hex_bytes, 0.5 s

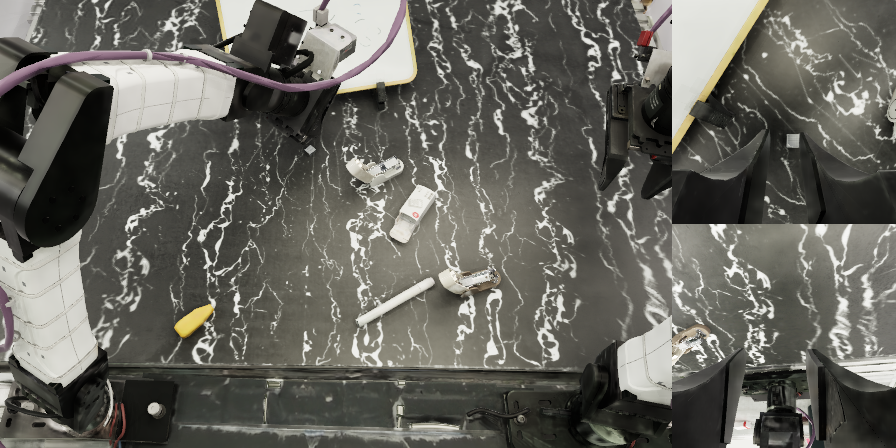R 370 576 372, 0 100 7, 98 1 -20, 49. L -33 656 522, 46 75 49, 73 -1 -68, 23. Camera 707, 1 88 47, 100 -1 0

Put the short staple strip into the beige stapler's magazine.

8008008008008008007268088027F07FE80B7FDBD3
